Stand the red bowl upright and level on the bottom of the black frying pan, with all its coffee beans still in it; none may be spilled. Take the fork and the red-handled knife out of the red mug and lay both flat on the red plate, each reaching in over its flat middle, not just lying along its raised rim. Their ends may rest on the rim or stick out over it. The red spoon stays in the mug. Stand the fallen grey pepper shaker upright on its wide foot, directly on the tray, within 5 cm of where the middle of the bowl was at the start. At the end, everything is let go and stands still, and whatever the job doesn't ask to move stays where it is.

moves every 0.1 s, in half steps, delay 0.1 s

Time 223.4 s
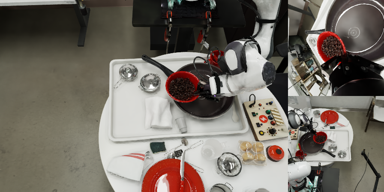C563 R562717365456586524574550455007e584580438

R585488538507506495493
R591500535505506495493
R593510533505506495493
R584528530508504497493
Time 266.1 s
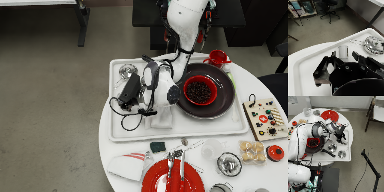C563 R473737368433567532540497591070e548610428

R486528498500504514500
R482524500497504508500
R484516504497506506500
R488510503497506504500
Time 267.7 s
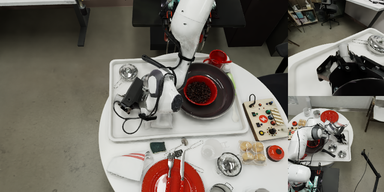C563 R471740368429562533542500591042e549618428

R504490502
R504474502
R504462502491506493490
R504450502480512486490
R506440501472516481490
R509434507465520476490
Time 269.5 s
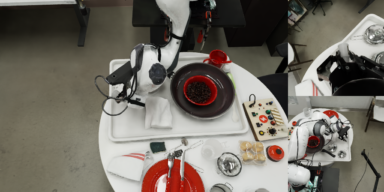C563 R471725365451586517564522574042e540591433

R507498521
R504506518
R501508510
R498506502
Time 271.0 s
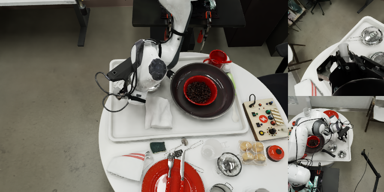C563 R472725368452586518564520575042e541589434

R498504498
hold
hold
hold
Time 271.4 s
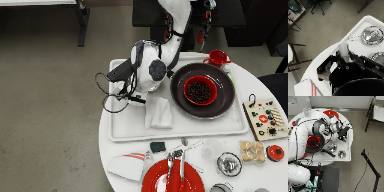C563 R472725367452586518563520575042e541589433

hold
hold
R502500502489508493490
R502502502476516485490
R502502504465524478490
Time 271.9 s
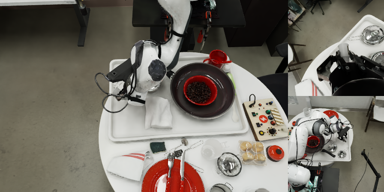C563 R472726366454587515565522572042e539589434

R503502512459528475490
R512498515456530473490
R520492516456530471490
R528488515456530469490
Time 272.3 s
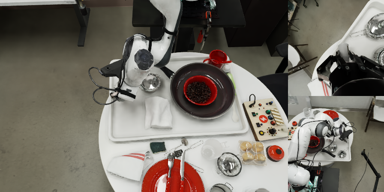C563 R469728366465594501576528559042e532588437

R532484512456530469490
R532482512458530471490
R532482512458528471490
R533482510460528471490
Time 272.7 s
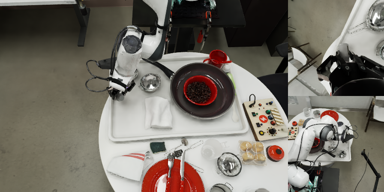C563 R469729366476596485587528541042e523586442

R531482510460526471490
R529482509460526472490
R527482507461524474490
R527484503461522474490
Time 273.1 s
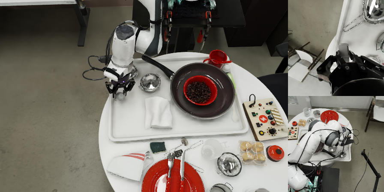C563 R470729367485594469594523523042e512586450

R528488501463520474490
R526492497463520476490
R524492495463518478490
R523492491461518480490
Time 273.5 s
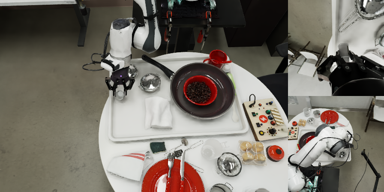C563 R471730368490588454599515508042e501590458

R523490489461516480490
R523490489463514480490
R521490487464512482490
R518496486466512484490
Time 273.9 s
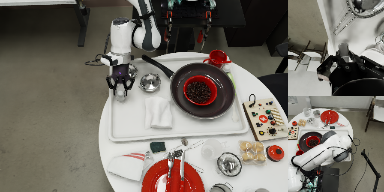C563 R471732368493581442600506496042e493599467

R518500484470510487490
R518496480477506491490
R513496476483502494490
R511492473486498498490
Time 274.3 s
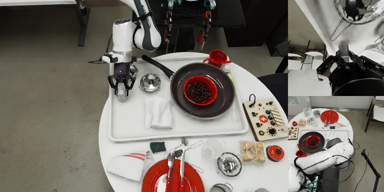C563 R473736370494576436599499489042e488607473

R509490473488496499490
R507486475490496501490
R508488479490496501490
R508492481492496501490
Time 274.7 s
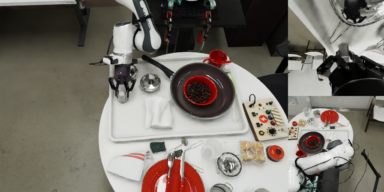C563 R473737369494575435599499489042e488610474

R508494483492496501490
R510494483492496501490
R510494485494496501490
R510494487494494501490
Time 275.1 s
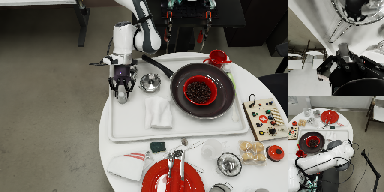C563 R472737368493575434599499489042e488611474

R510494487494494501490e493514513
R510494487494494501490
R511494489496496500490
R507494491
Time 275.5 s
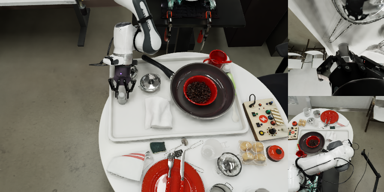C563 R473737367494574432600499490042e487612474

R505494495
R504494498
R502494498
R500494500
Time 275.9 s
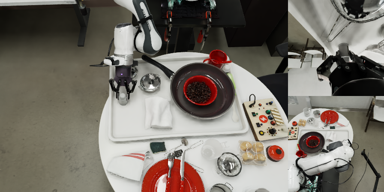C563 R474737366494573432600499491042e487613474

R498494500
R498494500
R498496502
R498496502
R498496502
R498496502
R500496502
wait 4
R504500503
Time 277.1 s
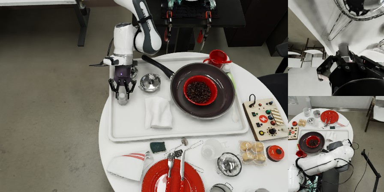C563 R473736366494573432600499491042e487613474

R504502503
R504502503500500498523
R502502502500500498523
R500500502500500498523
R500500502500500500516
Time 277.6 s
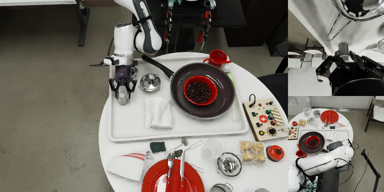C563 R474737366495573432600499491057e487613475

R500500500500500500507
R500498500
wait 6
R502484516
R502468530
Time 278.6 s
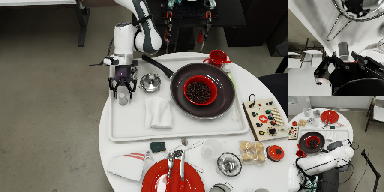C563 R474736367495573432600499491064e487611475

R503450540
R501436546502500500500
R503422540508500499500
R506412532512500499500
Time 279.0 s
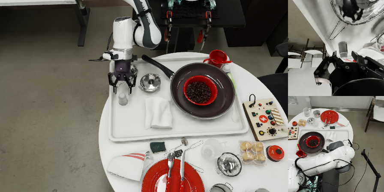C563 R474731371495574433600499491064e486605478

R507392523522502497500
R506374519532504496500
R506400513526504497500
R505430509518504500500
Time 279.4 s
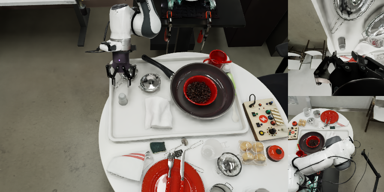C563 R474715375497580441600499493064e490588479

R507466507510506499500
R505494505506506497500
R500506502502506498500
R494506497502506500500
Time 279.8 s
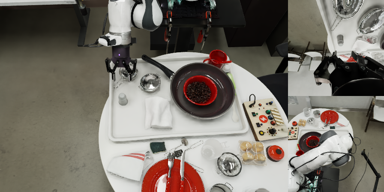C563 R475711376497583444600499493064e494578478

R493504493
R495500489
R494496487
R491492489
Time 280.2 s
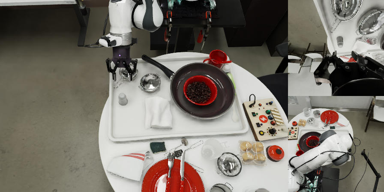C563 R476712376497583445600498492064e495578477

R491494493
R492496499
hold
hold
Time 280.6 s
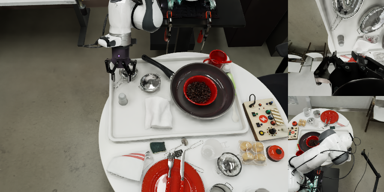C563 R474711375496583445600499491064e495578477

hold
hold
hold
hold
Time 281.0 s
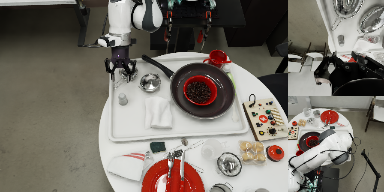C563 R474711375496583445600499491064e495578477

R504502500
R504502500
R504502500
R504502500
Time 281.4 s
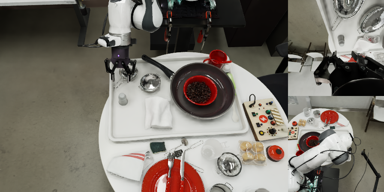C563 R474711375496583445600499491064e495578477

R504502500
R504502500
hold
hold
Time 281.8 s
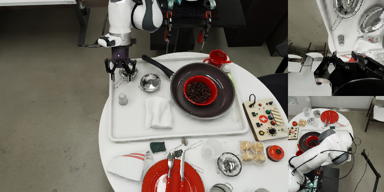C563 R474711376496583445600499491064e495578477

done
